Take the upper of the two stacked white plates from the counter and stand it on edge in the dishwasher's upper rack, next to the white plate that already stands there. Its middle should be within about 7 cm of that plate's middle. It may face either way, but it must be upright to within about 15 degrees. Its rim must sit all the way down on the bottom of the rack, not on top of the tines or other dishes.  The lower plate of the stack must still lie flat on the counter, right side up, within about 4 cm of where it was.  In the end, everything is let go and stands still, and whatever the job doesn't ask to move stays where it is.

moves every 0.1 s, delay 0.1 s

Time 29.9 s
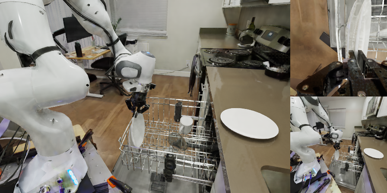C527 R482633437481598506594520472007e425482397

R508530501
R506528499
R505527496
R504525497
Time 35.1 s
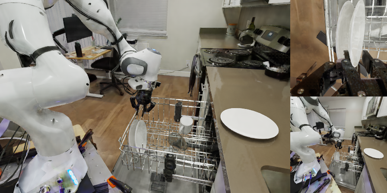C527 R489628436480598505594520473024e424482397

hold
hold
hold
hold
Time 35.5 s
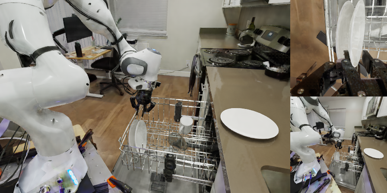C527 R489628436480598505594520473024e424482397

hold
hold
hold
hold
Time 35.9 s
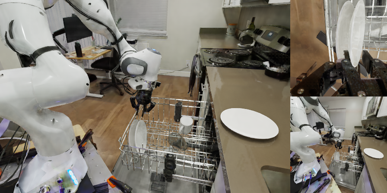C527 R489628436480598505594520473024e424482397

done
